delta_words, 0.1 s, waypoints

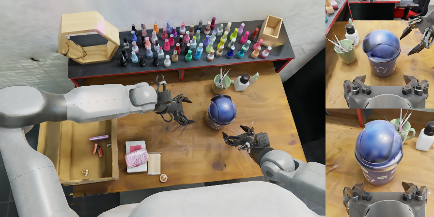R 309 964 244, -20 79 58, 94 -1 34, 88. L 127 890 303, 70 71 10, 14 0 -99, 89. Camera 1070, 0 94 34, 100 0 0

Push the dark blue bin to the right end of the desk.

R left 13 down 15 near 3 cw 5 open 1 L tipright 1 open 1
